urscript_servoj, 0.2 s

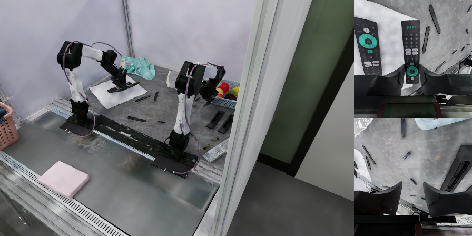R joints -6 104 78 -48 -25 5, 366 -277 97, 30 38 -87, -8 -90 -42, 61. L joints 3 94 62 -36 32 10, 332 244 80, 34 -52 -78, -30 -85 43, 44. Camera -712 -644 902, 70 33 -64, 43 -90 0
servoj([-0.1116, 1.8136, 1.3701, -0.8451, -0.4383, 0.0850]) # right
rq_move(80) # right
servoj([0.0607, 1.6484, 1.0750, -0.6272, 0.5602, 0.1828]) # left
rq_move(130) # left

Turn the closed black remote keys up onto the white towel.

servoj([-0.1514, 1.8540, 1.3893, -0.8897, -0.2821, 0.0082]) # right
rq_move(77) # right
servoj([0.0384, 1.5844, 1.0648, -0.6090, 0.4262, 0.2770]) # left
rq_move(255) # left
